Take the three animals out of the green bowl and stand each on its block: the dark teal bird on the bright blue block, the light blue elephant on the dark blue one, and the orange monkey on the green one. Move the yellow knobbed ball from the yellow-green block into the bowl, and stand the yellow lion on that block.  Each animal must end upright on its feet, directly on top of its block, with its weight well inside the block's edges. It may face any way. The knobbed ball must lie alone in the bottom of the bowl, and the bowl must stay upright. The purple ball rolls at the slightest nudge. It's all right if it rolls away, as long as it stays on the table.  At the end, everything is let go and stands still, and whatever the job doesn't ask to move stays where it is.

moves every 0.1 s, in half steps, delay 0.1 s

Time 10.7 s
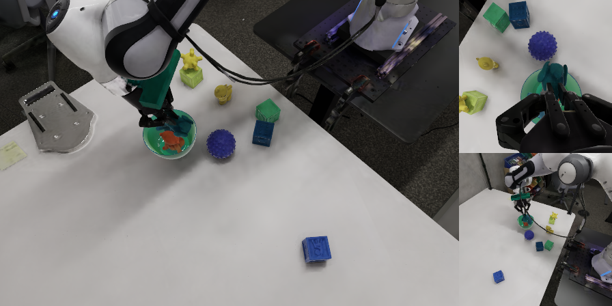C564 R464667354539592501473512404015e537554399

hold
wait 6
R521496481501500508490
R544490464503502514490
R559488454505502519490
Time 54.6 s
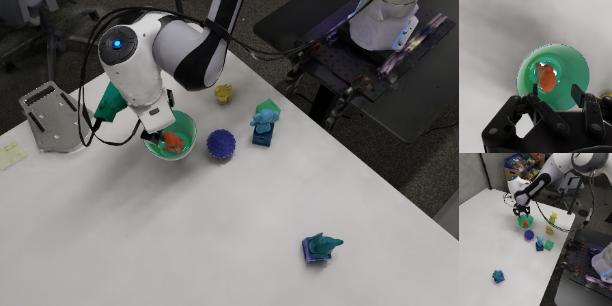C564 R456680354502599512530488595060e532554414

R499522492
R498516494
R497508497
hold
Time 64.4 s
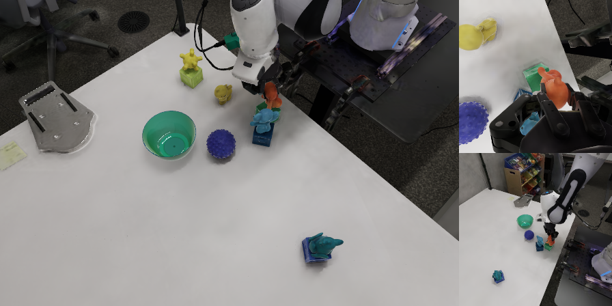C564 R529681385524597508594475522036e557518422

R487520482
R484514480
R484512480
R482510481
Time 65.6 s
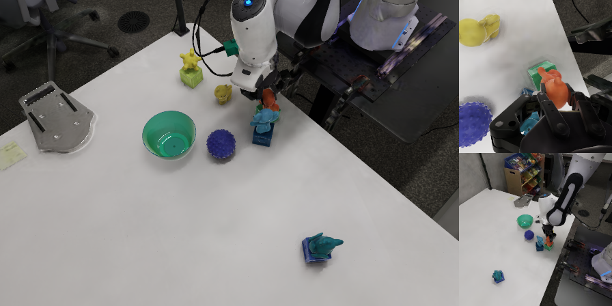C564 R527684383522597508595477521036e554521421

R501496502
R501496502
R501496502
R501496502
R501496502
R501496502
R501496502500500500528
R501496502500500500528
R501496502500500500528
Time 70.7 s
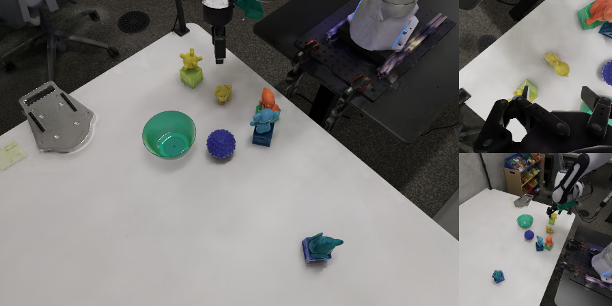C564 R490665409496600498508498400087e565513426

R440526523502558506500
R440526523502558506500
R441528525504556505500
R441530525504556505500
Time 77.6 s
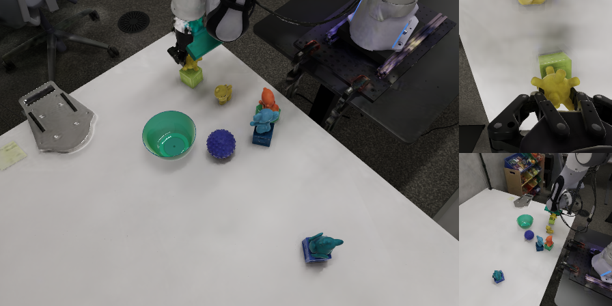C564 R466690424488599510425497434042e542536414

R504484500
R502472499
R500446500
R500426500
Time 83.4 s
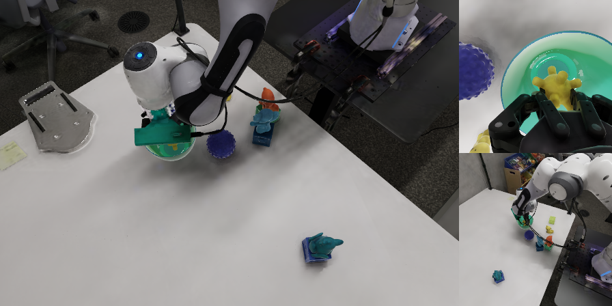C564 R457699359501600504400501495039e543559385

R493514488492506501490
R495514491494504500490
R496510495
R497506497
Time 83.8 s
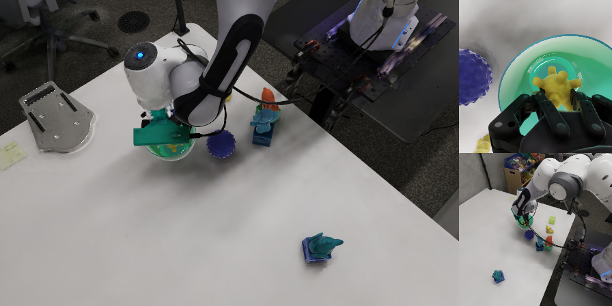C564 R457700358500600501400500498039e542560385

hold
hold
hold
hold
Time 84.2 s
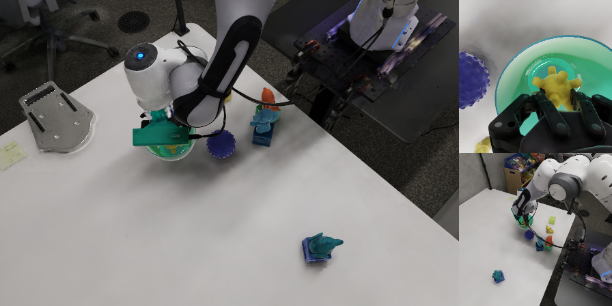C564 R456701357500600500400500498039e542560386

hold
hold
hold
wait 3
R503498501500500500528
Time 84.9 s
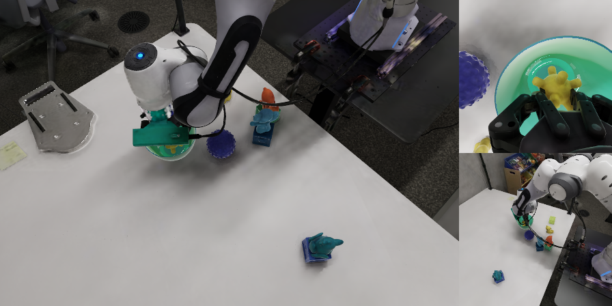C564 R456701357500600500400500497039e542560386

R503498501500500500528
R503498501500500500528
R503498501500500500521
R503498501500500500512
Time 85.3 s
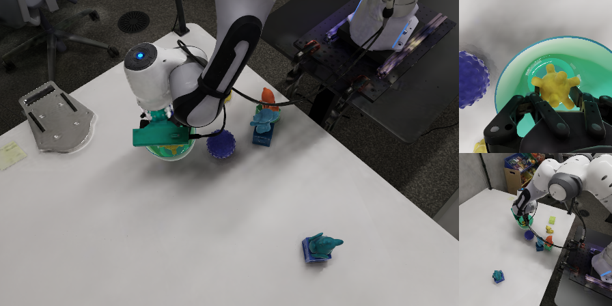C564 R456701357500600500400500497063e542560386

hold
hold
hold
hold
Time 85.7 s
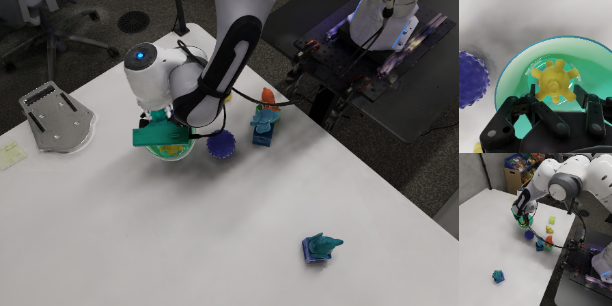C564 R456701357500600500400500497066e542560386

hold
hold
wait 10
R500472500500494500500
R503442501500490500500
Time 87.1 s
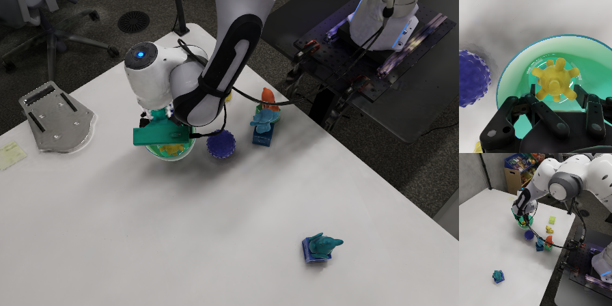C564 R456700357500600500400500497066e542558386

R509434507500474500500
R517434517502460499500
R528448528504450499500
R535460536504446499500
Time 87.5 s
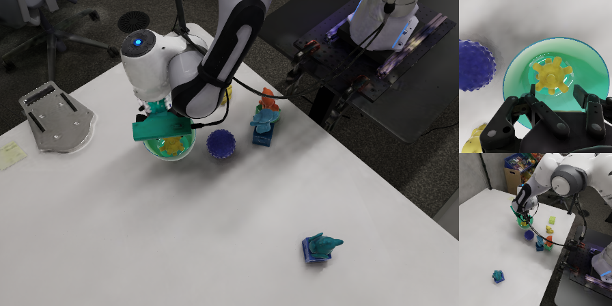C564 R457691358499600499402499481066e544553388

R536470540503446497500
R535474540501444497500
R533476541502444499500
R533476541502444499500
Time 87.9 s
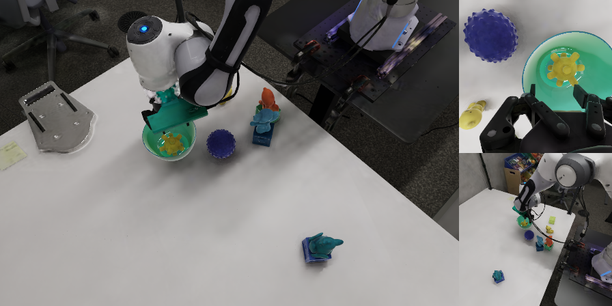C564 R461688362500600500409500458066e545546390

R533476541502444499493
R534476538500444500493
R532476539500442500494
R533478541500442500500
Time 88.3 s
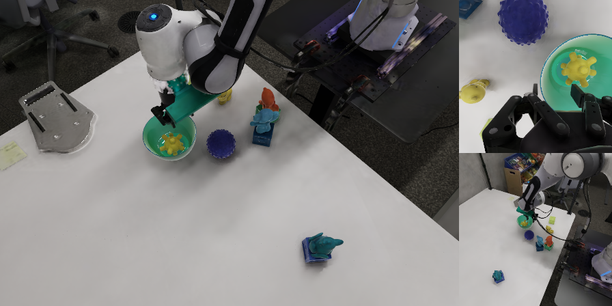C564 R466686367500600500424500434059e546541395

R531478542500444500500
R531478542500444500500
R531480542503444501500
R531480542503444501500
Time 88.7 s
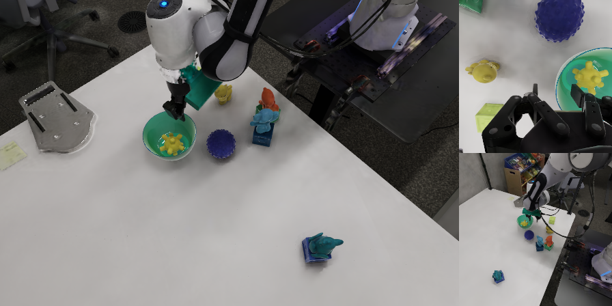C564 R470684372501600499446500416059e547536400

R530482540501444502500
R530482540500442500500
R528482541500442500500
R526482541501444502500
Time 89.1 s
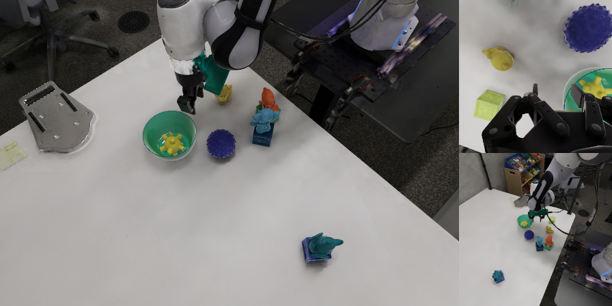C564 R476682378501600500475500403059e548531406

R525484542501444502500
R526484541501444502500
R526486541501444502500
R526486541501444502500
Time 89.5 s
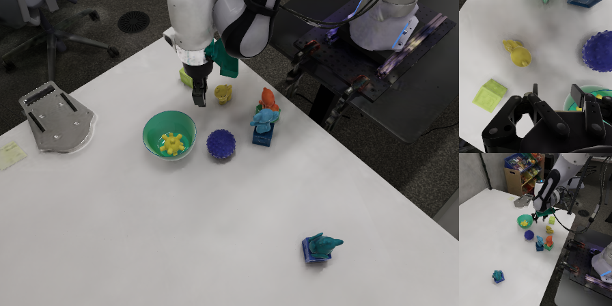C564 R481680383501600500503500400059e550527411

R526486541501444502500
R524488540501444502500
R524490540501444502500
R524492540501444502500
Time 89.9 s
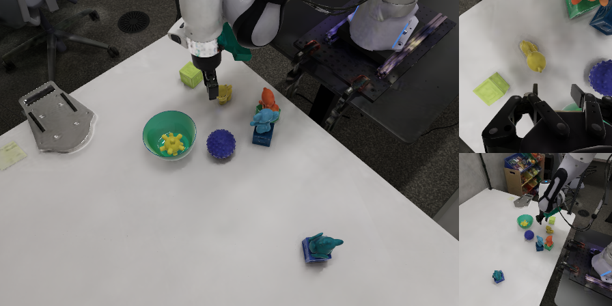C564 R486680389501600500531500405059e551525415

R513492529501460502500
R510494526501464502500
R507494523501466502500
R506496521501466502500
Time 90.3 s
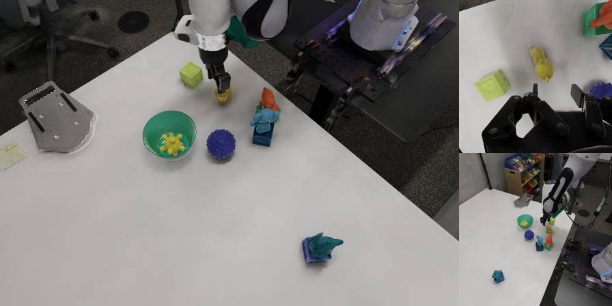C564 R490680393502600500550500413059e552523419

R501496519501474502500
R498500516500476504500
R494502513500476504500
R496506512500476504500
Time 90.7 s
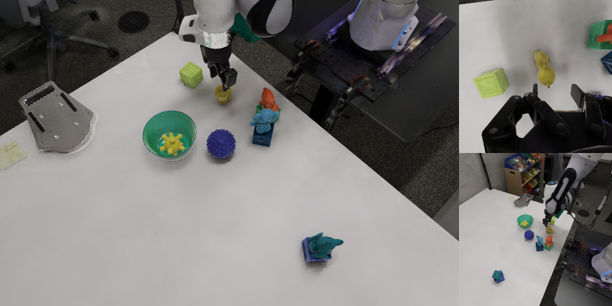C564 R492680395501600500561500421059e552522420

R497508514501476502500
R494508513501478502500
R490506508501486502500
R485504506499492503500
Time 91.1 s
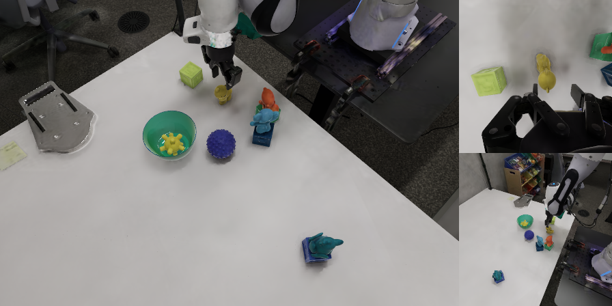C564 R494681397501600501569500427059e552522421

R484504502
R484504502
R484504502
R484504502
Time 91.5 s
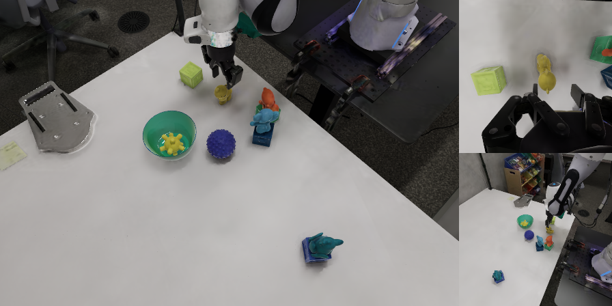C564 R494681397501600500570500429059e552522422

R485504501
R487504499
R489504498
R490504495
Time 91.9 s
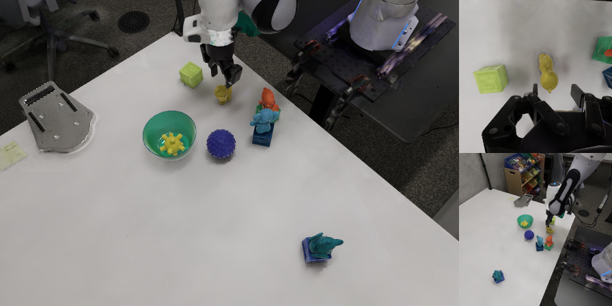C564 R493681398500600500571500429059e552523423

R494504496
R497504497
hold
hold
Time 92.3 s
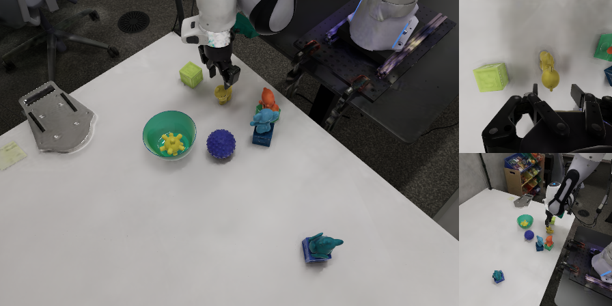C564 R492682397500600500571500429059e551523423

hold
hold
hold
hold
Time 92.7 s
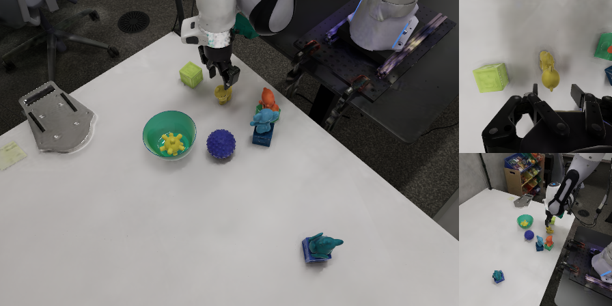C564 R492682397500600500570500429059e550524423

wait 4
R503520501
R503544501
R501562502
R496574501
R492570501
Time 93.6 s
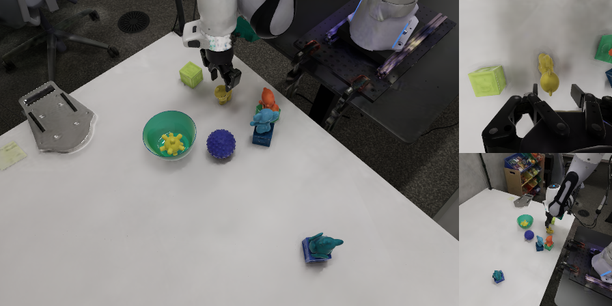C564 R493686397501600500570499429059e548526422

R489562500
R489548500
R487538501
R487528501
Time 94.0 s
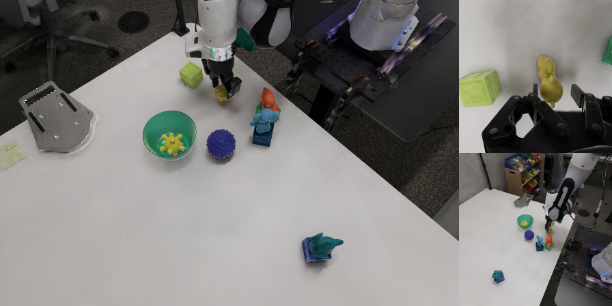C564 R493695397502600500570499429059e543532420

R488522502
R490516502501500504485
R491512504501500504485
R493510503501500504488
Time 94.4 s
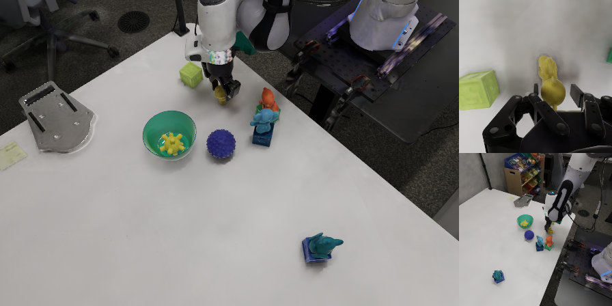C564 R493696397502600500570499429047e542534420

R493508503
R493506503
R493506503
R494506502
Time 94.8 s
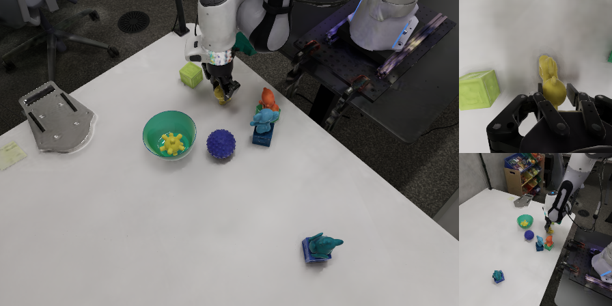C564 R492697397501600500570500429045e542534419

R496506501
hold
hold
hold
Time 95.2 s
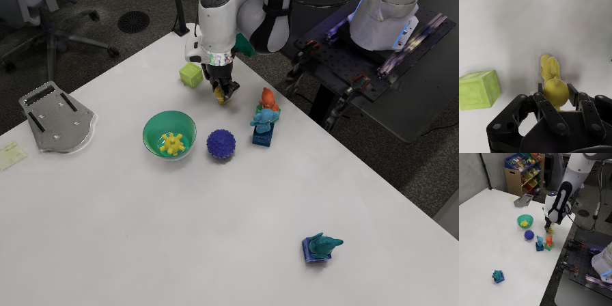C564 R492698397500600501570500429045e541535418

R500498500500500500460
R500498500500500500460
R503498501500500500460
R503498501500500500467
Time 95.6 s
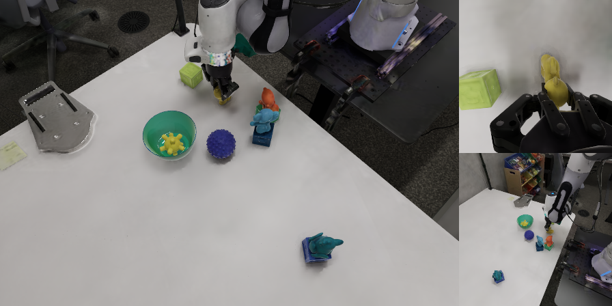C564 R492698397500600501570500429033e541535418

R503498501500500500467
R503498501500500500467
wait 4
R503488501
R503476501
R503458501
R503440501
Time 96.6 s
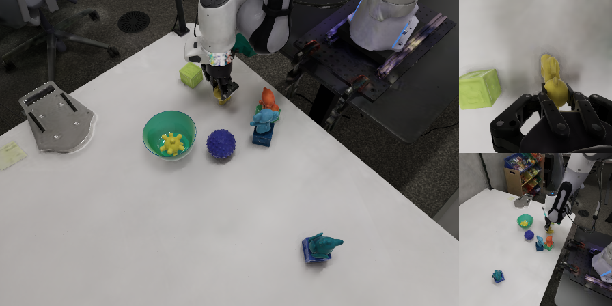C564 R491697397499600501570501429033e542534419

R507416502
R511396502
R516412502
R519436506
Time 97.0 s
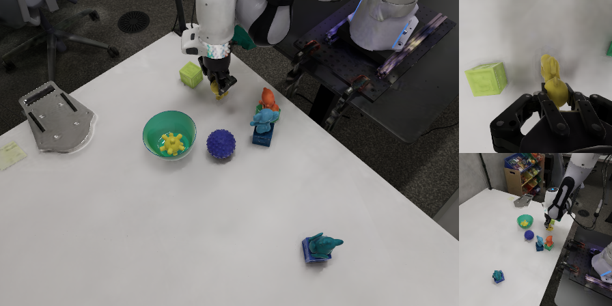C564 R489687396498600501570502429033e546528420

R521464505
R520484503500500494490
R518492502498500494490
R515492501498500494490
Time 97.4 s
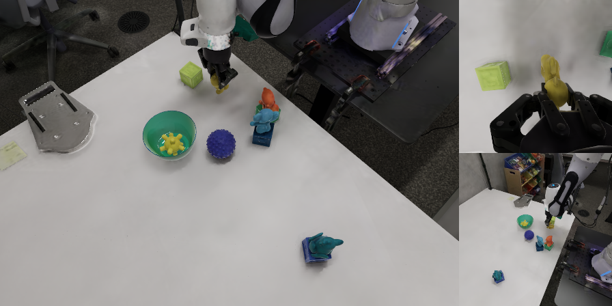C564 R490683397498600501570503429033e550525421

R511490500
R505490502
R501492502
R501496502
